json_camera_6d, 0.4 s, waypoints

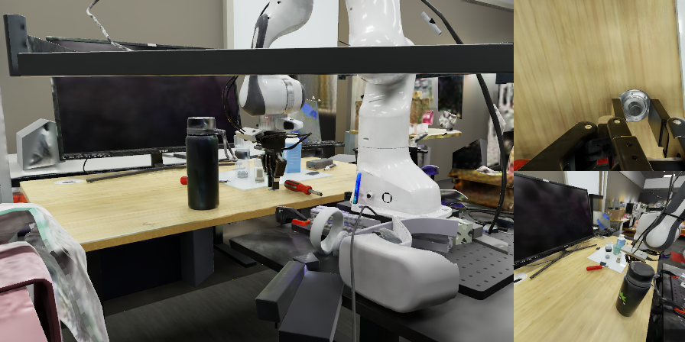R 51 41 1269, 0 98 19, -39 -17 91, 26. Camera 286, 0 -98 -18
{"arm": {"position": [0.051, 0.041, 1.269], "rotation": [-0.922, 0.077, -0.380, -0.388, -0.173, 0.905], "gripper": 0.026}}

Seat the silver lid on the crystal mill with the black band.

{"arm": {"position": [0.051, 0.042, 1.270], "rotation": [-0.922, 0.079, -0.380, -0.388, -0.172, 0.905], "gripper": 0.024}}
